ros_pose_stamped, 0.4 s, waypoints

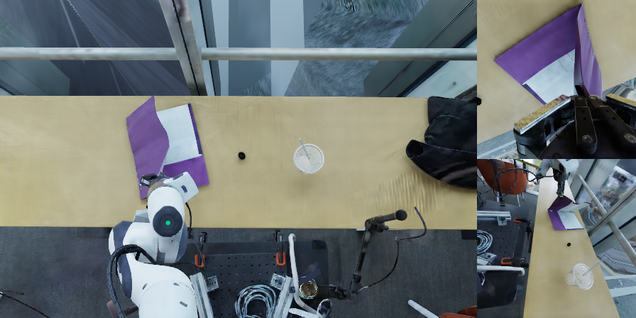R 528 257 192, 42 22 -88, 17 93 31, 2. Camera 357 23 1513, 17 0 -99, 2 -100 0
pose: {position: {x: 0.5278, y: 0.2572, z: 0.1918}, orientation: {x: 0.118, y: 0.963, z: 0.138, w: 0.200}}
gripper: {position: 0.0018}

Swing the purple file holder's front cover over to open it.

pose: {position: {x: 0.5074, y: 0.2756, z: 0.2067}, orientation: {x: 0.107, y: 0.967, z: 0.076, w: 0.220}}
gripper: {position: 0.0000}
